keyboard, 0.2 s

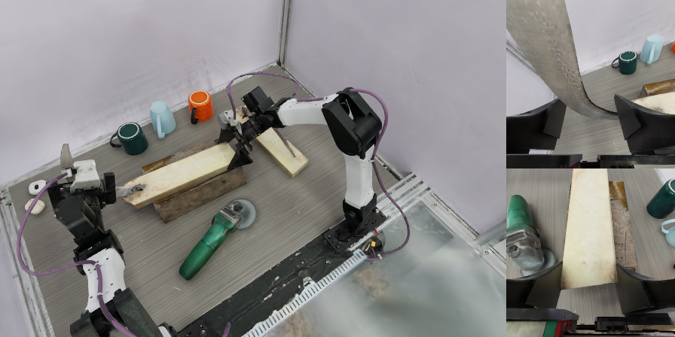R -88 850 602, -82 39 -42, -46 -1 89, 85. L -433 730 432, -42 8 90, 88 29 38, 83. Camera 969, 0 84 55, 100 0 0

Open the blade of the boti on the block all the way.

R> a1 x23 L> a17 f35 s10 i4 q3 l8 x1
